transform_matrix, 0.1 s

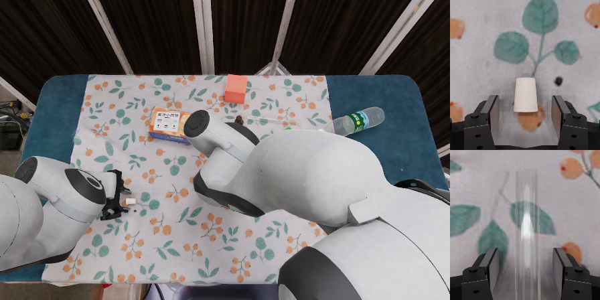R 503 -71 20, 0 -36 -93, -100 -2 0, 43. L 387 288 22, 2 -27 -96, -100 -8 0, 43. Camera 235 -23 852, 36 1 -93, 2 -100 0
right matrix: 0.020 -1.000 0.003 0.503 -0.933 -0.020 -0.360 -0.071 0.360 0.004 -0.933 0.020; gripper: 0.043
left matrix: 0.073 -0.997 0.019 0.387 -0.959 -0.076 -0.274 0.288 0.275 0.002 -0.962 0.022; gripper: 0.043

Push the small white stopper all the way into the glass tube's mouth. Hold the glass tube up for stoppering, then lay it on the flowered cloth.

right matrix: 0.021 -1.000 0.002 0.501 -0.933 -0.020 -0.360 -0.072 0.360 0.005 -0.933 0.021; gripper: 0.003
left matrix: 0.075 -0.997 0.020 0.386 -0.959 -0.077 -0.272 0.288 0.273 0.001 -0.962 0.022; gripper: 0.003
